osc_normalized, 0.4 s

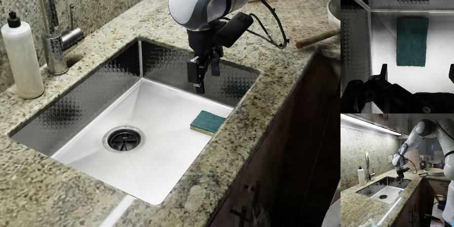R 501 -296 137, -16 -2 -99, 0 100 -2, 87. Camera 125 557 779, 39 -68 -62, -87 -50 0

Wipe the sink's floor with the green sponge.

[-0.002, -0.002, -0.008, 0.000, 0.000, 0.000, -1.00]
